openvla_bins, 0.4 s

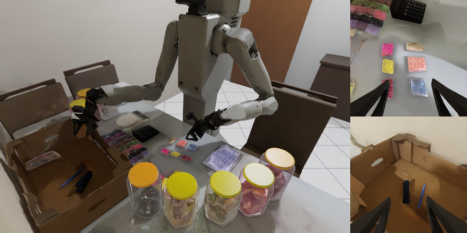R -449 83 922, -13 90 -42, -99 -9 13, 58. L 86 101 1088, -58 42 70, 49 -51 71, 72. Camera 828, 0 -83 -57

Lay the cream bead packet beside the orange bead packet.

done
